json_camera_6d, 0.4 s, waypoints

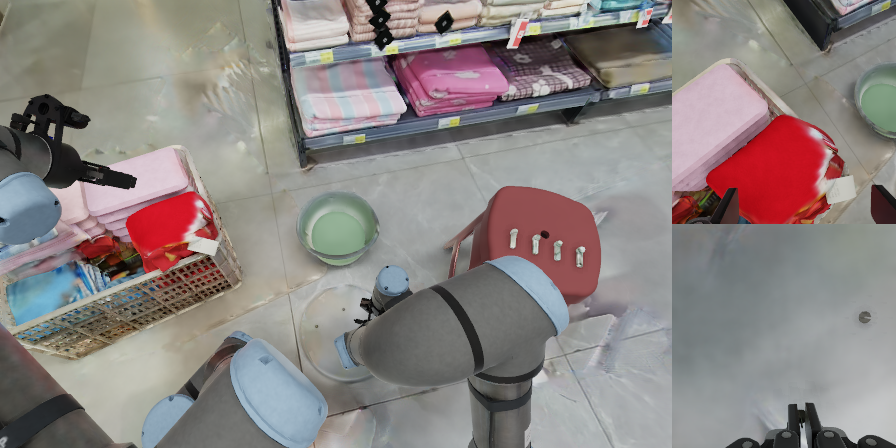R 134 284 1123, 0 49 87, -95 -26 15, 8. L -431 -90 704, 14 4 99, 96 24 -14, 87. Camera 1171, 0 -49 -87
{"right": {"position": [0.134, 0.284, 1.123], "rotation": [-0.301, 0.831, -0.468, -0.953, -0.263, 0.148], "gripper": 0.008}, "left": {"position": [-0.431, -0.090, 0.704], "rotation": [0.242, -0.970, 0.002, 0.960, 0.239, -0.142], "gripper": 0.087}}

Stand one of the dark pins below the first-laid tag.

{"right": {"position": [0.154, 0.283, 1.097], "rotation": [-0.302, 0.831, -0.467, -0.953, -0.264, 0.147], "gripper": 0.000}, "left": {"position": [-0.438, -0.093, 0.704], "rotation": [0.243, -0.970, 0.000, 0.960, 0.240, -0.141], "gripper": 0.087}}
